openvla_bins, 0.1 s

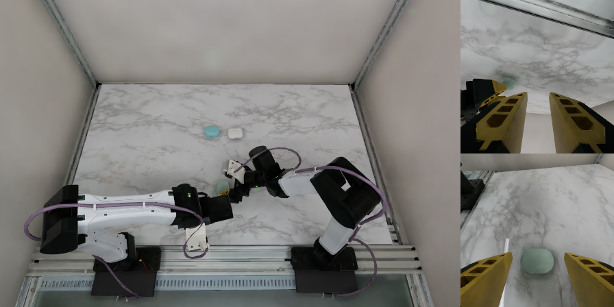R -21 103 983, -84 17 52, 14 -85 51, 78. L -107 184 868, -7 19 98, -98 18 -11, 31. Camera 956, 1 -50 -86

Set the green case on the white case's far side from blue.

129 127 128 126 140 121 214 128 128 128 128 128 128 84
